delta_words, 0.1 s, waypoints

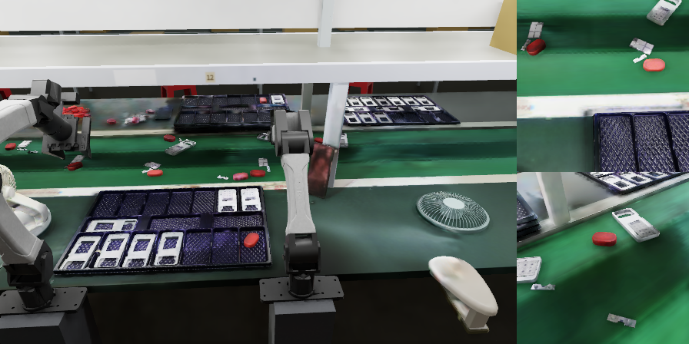R 137 596 1272, 46 38 80, 85 7 -52, 62. L -529 460 942, -2 67 74, 100 -1 3, 73. Camera 677, 0 48 88, 100 0 0

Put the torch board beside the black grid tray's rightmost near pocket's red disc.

R right 21 down 17 away 11 tipnear 1 cw 5 tipright 1 open 1 L down 1 tipaway 0
